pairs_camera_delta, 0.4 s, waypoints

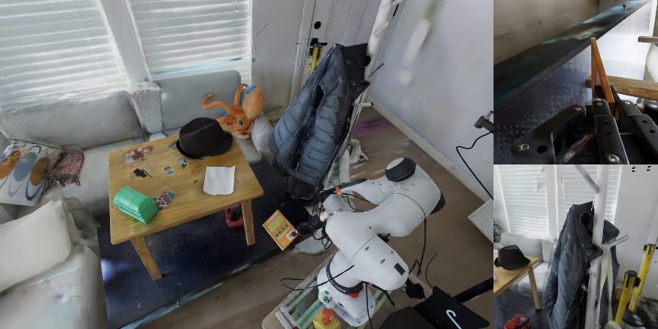R 260 381 1371, -81 54 23, -51 -46 -73, 7. Camera 1400, 0 -67 -74

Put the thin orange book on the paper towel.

position x=+23 y=-87 z=-120 rotation rx=-5.0 ry=-2.1 rz=-8.7 grip=-7
